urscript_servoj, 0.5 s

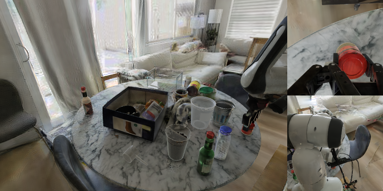R joints -16 1 -22 -165 7 166 -41, 268 -217 37, -1 2 -100, 7 100 2, 44. Camera 120 511 510, 71 -54 -46, -62 -78 -3
servoj([-0.2803, 0.0180, -0.3802, -2.8794, 0.1150, 2.8939, -0.7138])
rq_move(127)

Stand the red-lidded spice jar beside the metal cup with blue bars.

servoj([-0.2787, 0.0786, -0.3665, -2.8397, 0.1615, 2.9251, -0.7417])
rq_move(243)
